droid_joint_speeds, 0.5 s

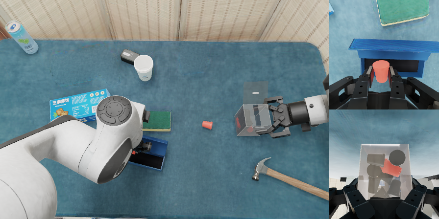R joints -39 45 13 -99 40 102 -9, 545 -338 62, -5 86 -50, -100 -6 0, 76. L joints -14 4 -7 -147 3 150 -59, 420 85 97, 0 2 -100, -19 -98 -2, 26. Camera 245 -27 865, 38 2 -93, 4 -100 0

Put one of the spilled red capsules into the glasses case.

[0.00, 0.00, 0.00, 0.00, 0.00, 0.00, 0.00, 0.59, 0.01, 0.09, 0.00, 0.00, 0.03, 0.09, -0.02, 1.00]
